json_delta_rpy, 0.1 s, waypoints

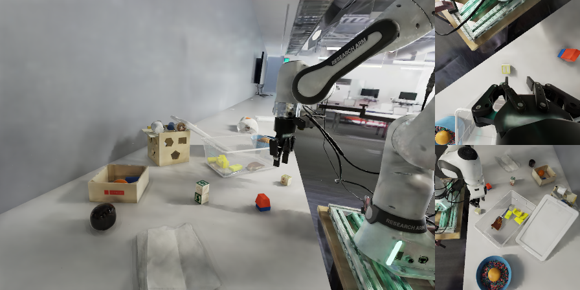R 303 -147 89, -5 3 -100, 53 85 -1, 53. Camera 357 616 358, 23 -93 -29, -96 -27 8

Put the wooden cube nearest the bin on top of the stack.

{"arm": {"position": {"x": -18.5, "y": -12.7, "z": -10.0}, "rotation": {"roll": 0.9, "pitch": 0.6, "yaw": 1.5}, "grip": 0.60}}
